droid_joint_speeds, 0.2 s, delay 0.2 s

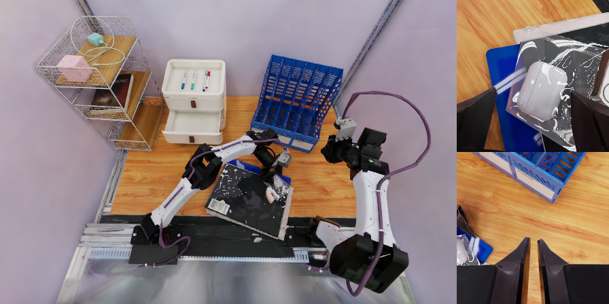R joints -21 59 51 -33 -29 -23, 294 -349 195, 79 21 -58, 25 -97 0, 9. L joints -50 149 126 -49 58 59, 241 -191 31, -56 -67 -49, -81 56 16, 73. Camera -114 11 860, 51 2 -86, 2 -100 -1

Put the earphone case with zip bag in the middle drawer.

[0.00, 0.00, 0.00, 0.00, 0.00, 0.00, 0.91, 0.00, 0.00, -0.02, 0.01, 0.04, -0.01, 0.66]
